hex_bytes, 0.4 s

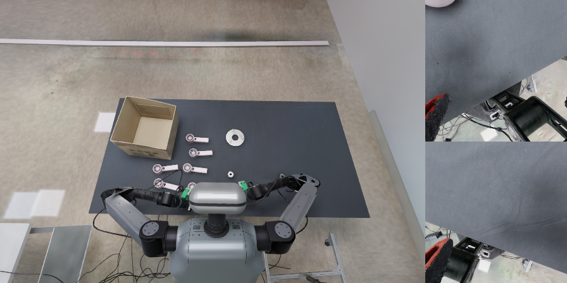R 192 1136 106, -21 98 -2, 94 21 26, 97. L -113 1153 67, 45 89 -5, 84 -44 -30, 96. Camera 1246, 1 92 39, 100 -2 0

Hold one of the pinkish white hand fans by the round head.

8D87A67AA8AC8CD66C81389F7917E180B851A00278
